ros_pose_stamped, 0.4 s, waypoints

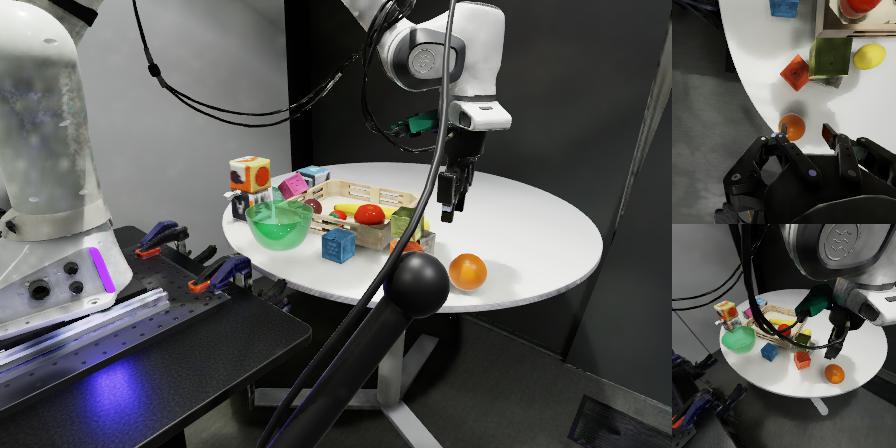R 535 -340 144, 2 3 -100, 99 16 3, 54. Camera -168 -680 437, 69 62 -39, 67 -74 0
pose: {position: {x: 0.5349, y: -0.3405, z: 0.1435}, orientation: {x: -0.646, y: -0.763, z: -0.019, w: 0.000}}
gripper: {position: 0.0544}

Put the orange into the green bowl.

pose: {position: {x: 0.5349, y: -0.3788, z: 0.1196}, orientation: {x: -0.643, y: -0.766, z: -0.001, w: 0.001}}
gripper: {position: 0.0541}
